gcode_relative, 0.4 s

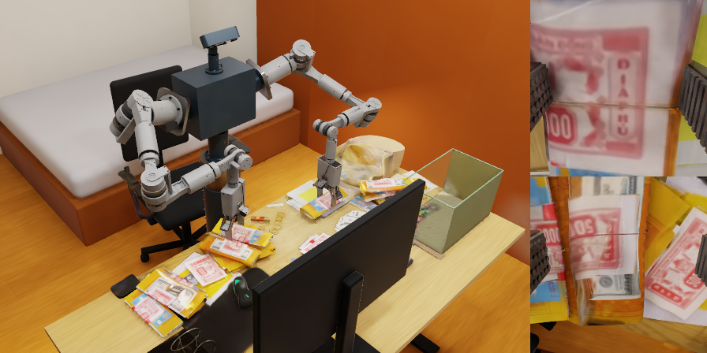R 331 -224 143, 0 0 -100, 39 -92 0, 79. L 341 246 41, 0 0 -100, -100 3 0, 66. Camera 1405 -1048 1299, -61 55 -56, 67 74 0

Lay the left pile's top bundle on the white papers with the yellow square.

T1 G91 G1 X0.0 Y0.0 Z0.0 A0.0 B0.0 C0.0 S80.5
T2 G91 G1 X-0.7 Y-0.8 Z-5.3 A0.0 B-0.2 C-0.1 S80.1
